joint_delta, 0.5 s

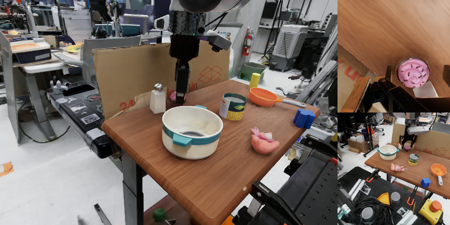R joints 1 38 6 -103 -7 141 -39, 648 82 38, 0 0 -100, -77 63 0, 76. Camera 268 428 264, 68 -55 -48, -60 -79 6

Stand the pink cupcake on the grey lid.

R504515496514497502506499
